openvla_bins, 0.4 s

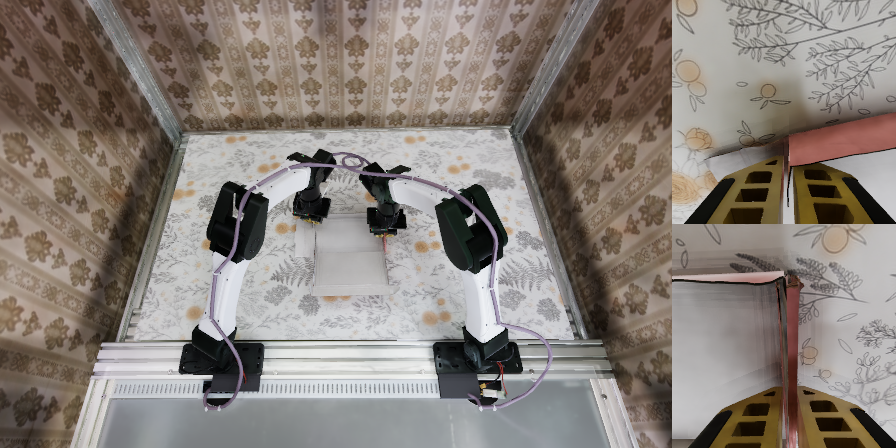R 136 27 1049, 3 51 86, 100 -1 -3, 5. L -64 -11 1081, 4 50 87, 97 18 -14, 1. Camera 946, -3 -50 -86

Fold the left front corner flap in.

127 128 128 127 128 129 1 130 128 128 127 113 105 0
